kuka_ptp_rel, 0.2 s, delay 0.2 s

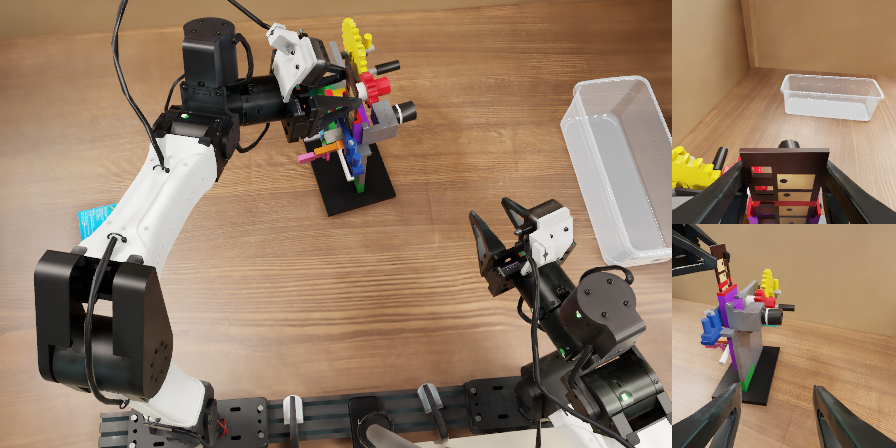R joints 19 8 18 -18 -1 0, 217 -169 240, 93 34 -14, 35 -94 -1, 45. L joints -14 96 71 -1 61 25, 389 4 284, 22 -95 -21, -97 -22 -2, 43. Camera -41 47 891, 37 -2 -93, -8 -100 -1

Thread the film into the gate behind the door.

R: GRIP(45.2)
L: PTP_REL {A1 -0.05, A2 0.06, A3 -0.30, A4 0.02, A5 -0.05, A6 0.03}
L: GRIP(40.3)
